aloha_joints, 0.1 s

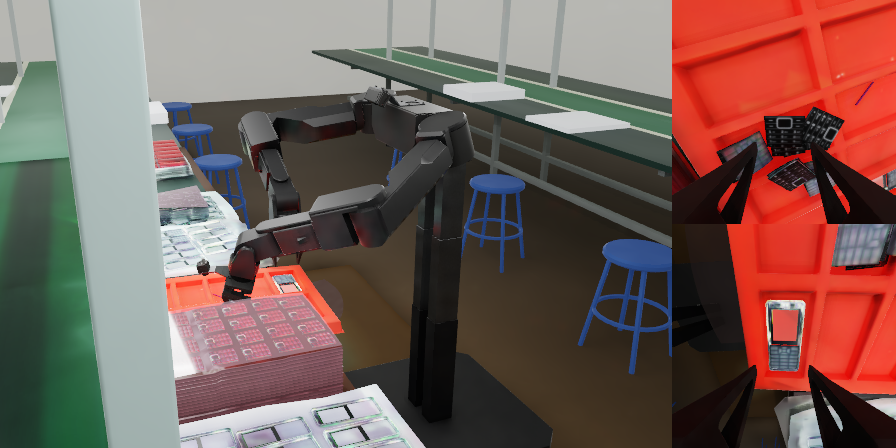R joints -81 15 109 -98 -77 0 68, 477 11 78, 1 3 -100, 100 -5 1, 60. L joints 71 -34 -94 72 94 14 -54, 664 173 55, 18 -24 -95, -38 -91 16, 62. Torso joints 79. Base. Camera 1004 1657 812, -35 -87 -34, -93 38 0
[1.247, -0.586, -1.637, 1.262, 1.640, 0.248, -0.937, 0.62, -1.405, 0.258, 1.906, -1.703, -1.342, 0.003, 1.194, 0.60, 0.079, 0.000, 0.000, 0.000]

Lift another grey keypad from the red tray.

[1.247, -0.586, -1.637, 1.262, 1.640, 0.248, -0.937, 0.63, -1.410, 0.259, 1.903, -1.708, -1.344, 0.002, 1.196, 0.60, 0.079, 0.000, 0.000, 0.000]
